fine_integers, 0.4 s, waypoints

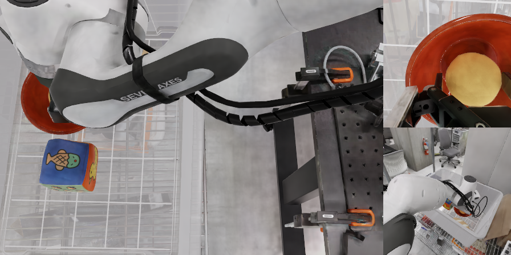R 804 -75 42, 15 3 -99, -6 100 2, 76. Camera 563 209 796, 0 -29 -96, -100 -2 0
80404,-7468,4236,-908,29848,399,7606

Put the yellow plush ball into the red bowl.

78925,-7387,13141,-913,29888,361,8795
